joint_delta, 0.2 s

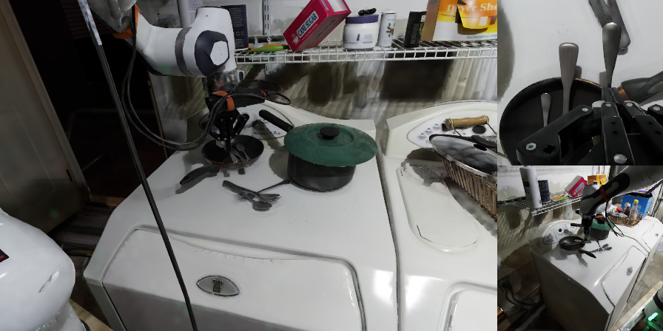R joints 3 5 2 -123 0 131 -47, 552 54 98, 1 0 -100, -81 59 -1, 4. Camera -18 -369 456, 73 46 -51, 50 -86 -6

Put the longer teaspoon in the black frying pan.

R521581511604491472552496
